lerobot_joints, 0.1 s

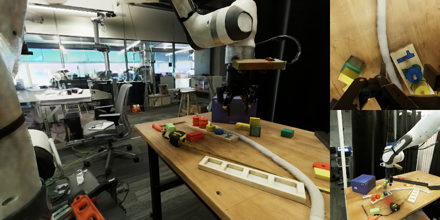R joints -4 18 1 -112 -1 129 -58, 608 -38 101, -1 -2 -100, -82 57 0, 56. Camera 63 -302 246, 62 75 -22, 76 -65 -3
{"j1.pos": -3.9, "j2.pos": 17.9, "j3.pos": 0.6, "j4.pos": -112.0, "j5.pos": -0.7, "j6.pos": 129.1, "j7.pos": -58.2, "grip.pos": 67}

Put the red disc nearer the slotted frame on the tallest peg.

{"j1.pos": -6.1, "j2.pos": 17.9, "j3.pos": -0.8, "j4.pos": -112.0, "j5.pos": 1.4, "j6.pos": 129.4, "j7.pos": -57.1, "grip.pos": 68}
